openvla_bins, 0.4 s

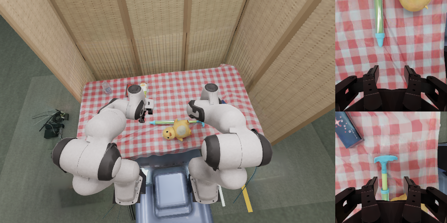R 240 28 1215, 3 47 88, 0 88 -47, 45. L -165 42 1199, 2 49 87, -1 87 -49, 45. Camera 1245, -2 -48 -88

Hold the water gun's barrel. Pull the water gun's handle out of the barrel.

127 134 159 128 128 128 135 151 131 156 130 127 128 135
